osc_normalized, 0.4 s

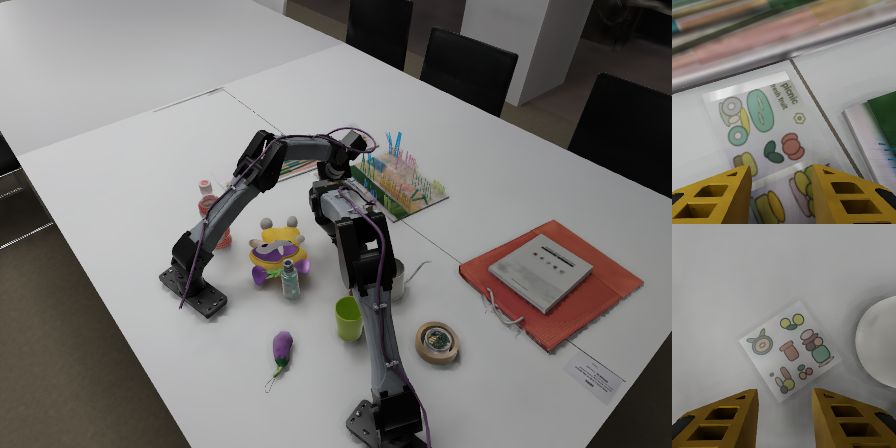R 339 31 66, 45 -22 -87, -44 -90 0, 27. L 585 326 29, 41 52 -75, 79 -62 0, 31. Camera -357 -445 956, 57 45 -69, 62 -78 0

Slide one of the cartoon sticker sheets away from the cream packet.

[0.000, 0.000, 0.000, 0.000, 0.000, 0.000, 0.45, 0.002, 0.001, -0.057, 0.000, 0.005, 0.003, 0.37]
